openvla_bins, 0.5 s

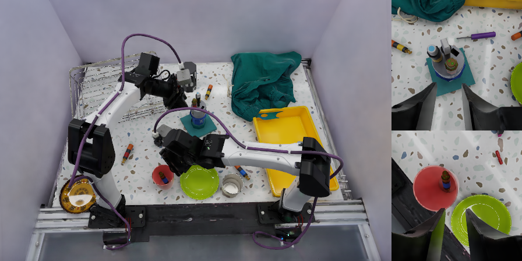R -75 118 863, -55 13 82, 59 -64 50, 29. L -39 -109 937, 84 13 53, 17 86 -49, 32. Camera 961, 0 -49 -87

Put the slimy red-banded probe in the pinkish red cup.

162 87 149 139 100 142 207 129 128 127 127 131 130 94
